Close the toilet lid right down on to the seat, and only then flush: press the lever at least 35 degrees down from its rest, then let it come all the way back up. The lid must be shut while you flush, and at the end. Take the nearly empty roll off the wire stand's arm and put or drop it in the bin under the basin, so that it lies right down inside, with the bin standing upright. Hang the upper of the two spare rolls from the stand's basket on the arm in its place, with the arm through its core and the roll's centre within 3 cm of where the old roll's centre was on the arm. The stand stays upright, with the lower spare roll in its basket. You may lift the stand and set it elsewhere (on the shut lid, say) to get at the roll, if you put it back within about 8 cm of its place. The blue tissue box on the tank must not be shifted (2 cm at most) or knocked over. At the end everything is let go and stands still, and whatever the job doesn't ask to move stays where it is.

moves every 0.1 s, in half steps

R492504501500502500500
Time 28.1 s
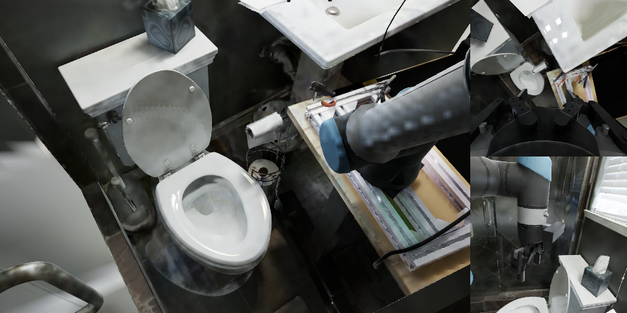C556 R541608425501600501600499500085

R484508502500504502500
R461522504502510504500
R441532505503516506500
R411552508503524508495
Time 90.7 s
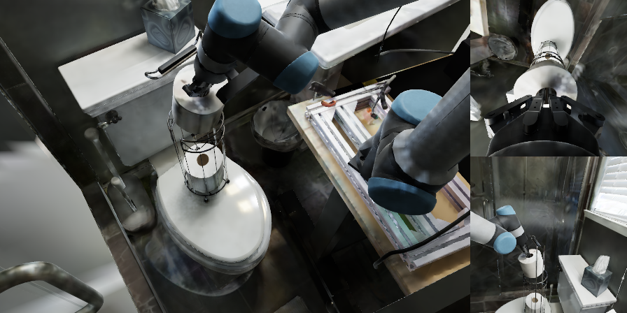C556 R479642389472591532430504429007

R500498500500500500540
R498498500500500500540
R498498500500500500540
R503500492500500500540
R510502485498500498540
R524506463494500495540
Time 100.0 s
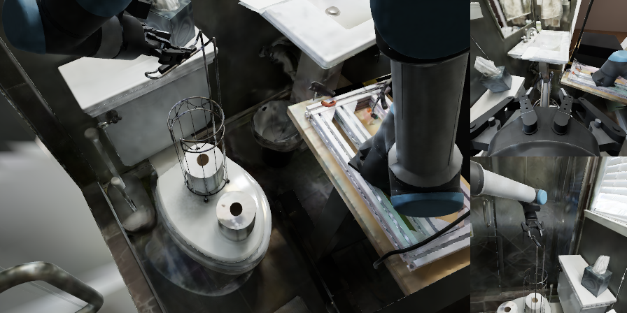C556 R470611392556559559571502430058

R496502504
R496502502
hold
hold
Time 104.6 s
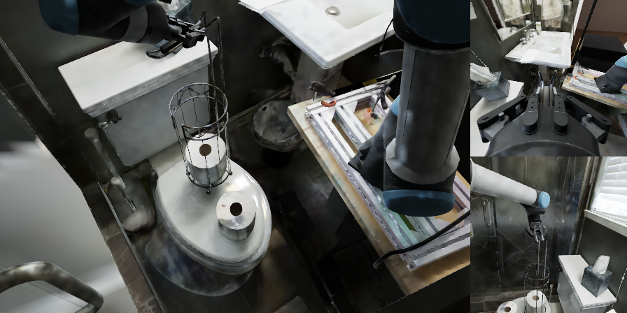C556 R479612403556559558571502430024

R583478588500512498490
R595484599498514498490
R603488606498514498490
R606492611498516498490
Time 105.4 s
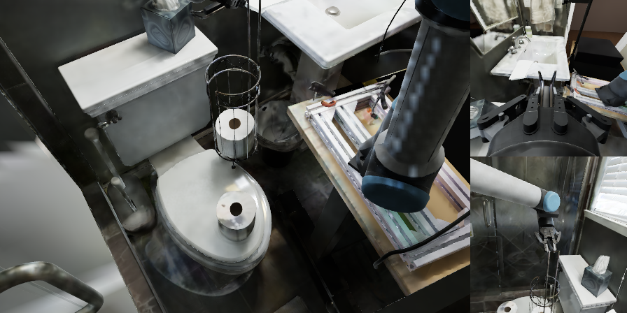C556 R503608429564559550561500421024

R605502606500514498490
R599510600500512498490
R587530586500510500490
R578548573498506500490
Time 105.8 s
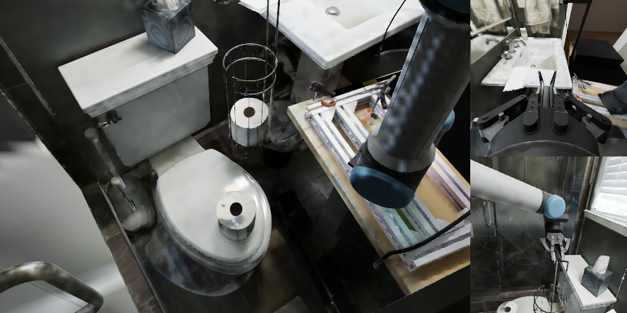C556 R515608441566559546557500418024

R562574555
R552596540
R539614527500496500490
R532626518
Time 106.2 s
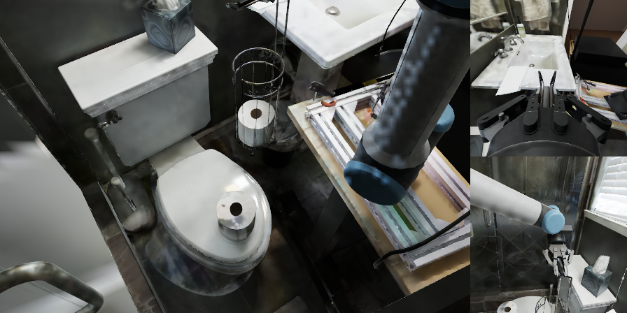C556 R521618447566559546557500418024

R529634513500494500490
R525640509500494500490
R526640503498494500490
R524638499
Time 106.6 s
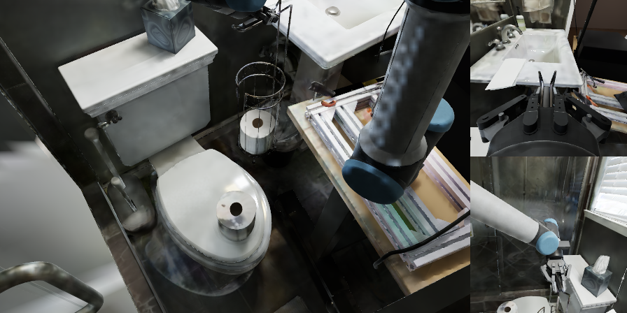C556 R524634448565560547559501419024

R525634493
R525632489
R526628485
R526628483
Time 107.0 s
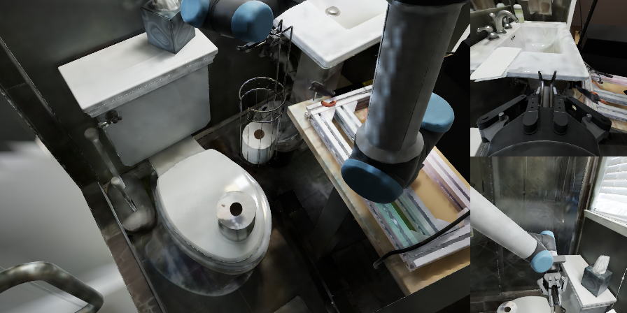C556 R526648447564560548559500419024

R526626481498502500490
R529626479498506500490
R529626475498510500490
R531626471498514502490
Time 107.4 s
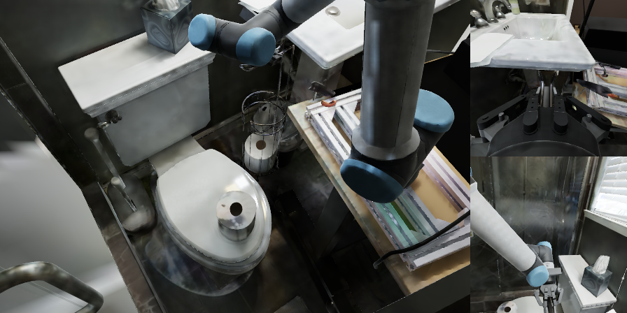C556 R529664445565561546558500418024

R532622469498516502490
R532620469498516502490
R527600473498514500490
R525582479498512500490
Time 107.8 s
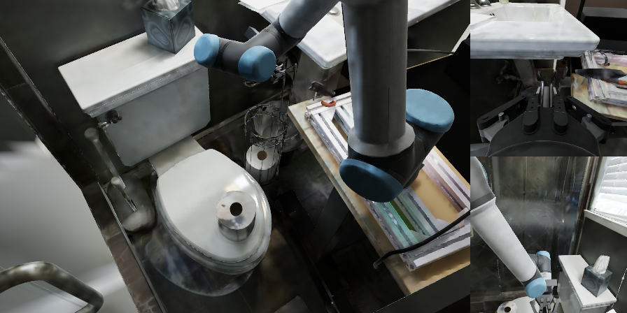C556 R532676442567561542553500415024

R518556484498508500490
R513536489
R509524493
R507514495
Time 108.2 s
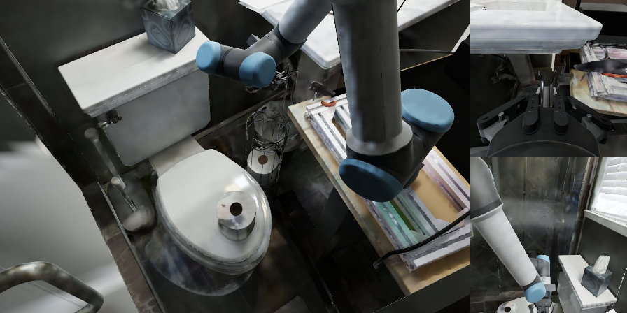C556 R534682441568562540550500414024

R505510494
R504508496
R502506496
hold
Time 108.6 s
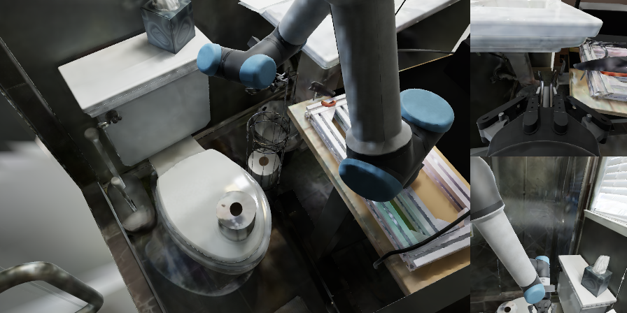C556 R534683440568562539550500413024

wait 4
R498504502
R498510502
R500516502
R500522502
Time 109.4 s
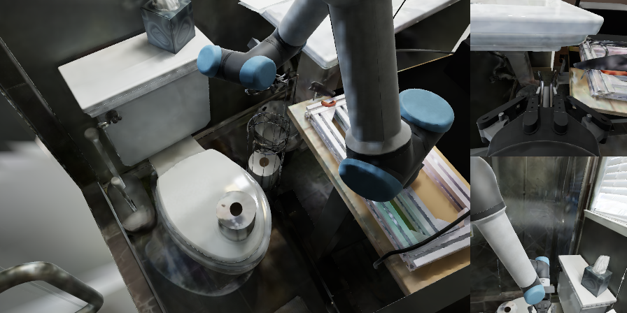C556 R535684440568562539550499413024

R500526500
R500530500
R500530500
R500532500
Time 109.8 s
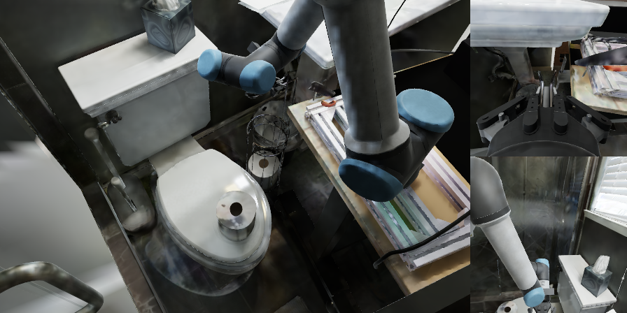C556 R534687440568562539550500413024

R500532500
R500532500
R500532500
R500532500
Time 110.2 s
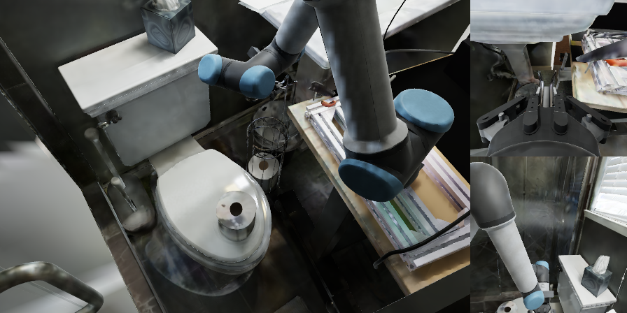C556 R535691440568562539550499413024

R500532500
R500532502
R498532502
R498532502
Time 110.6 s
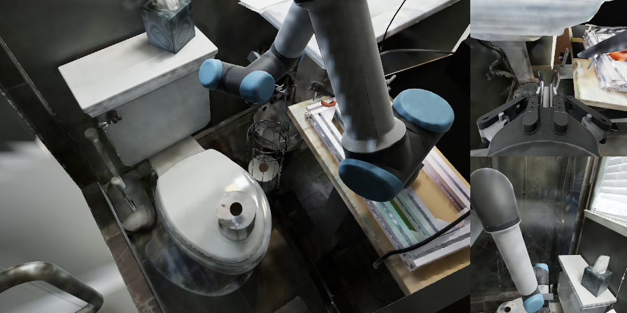C556 R535695440568562539550499413024

R498530502
R498530502
R498530502
R498530502
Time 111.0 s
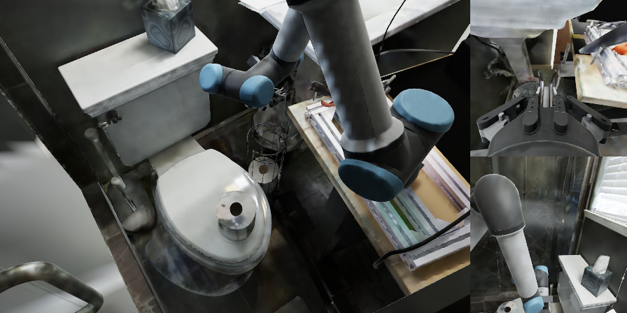C556 R535698440568562539550499413024

R498532502
R498532502
R498532502
R498532502
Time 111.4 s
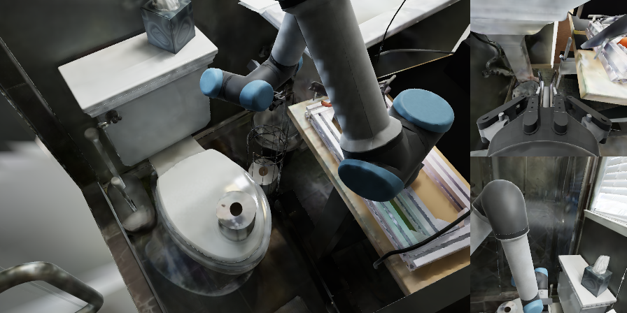C556 R535703440568562539550499413024

R498532502
R498530502
R498530502
R498530502
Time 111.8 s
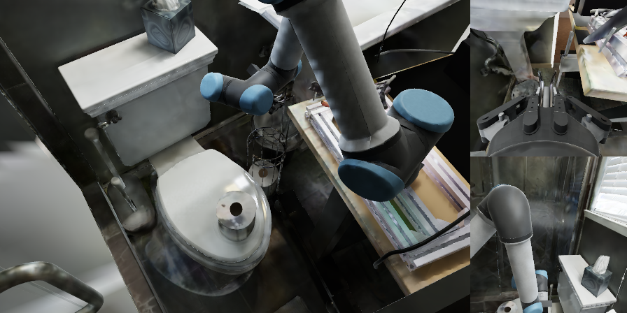C556 R535706440568562539550499413024

R498532502
R498532502
R498532502
R498532502
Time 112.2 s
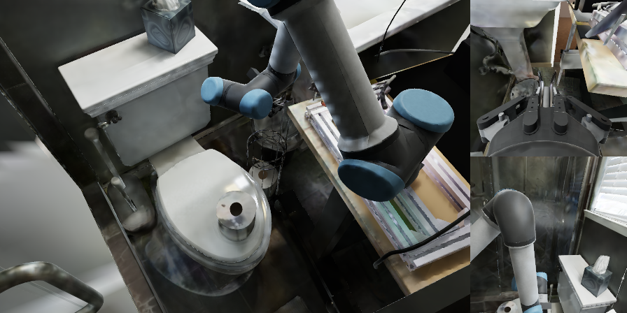C556 R535710440568562539550499413024

R498532502
R498532502
R498532502
R498532502
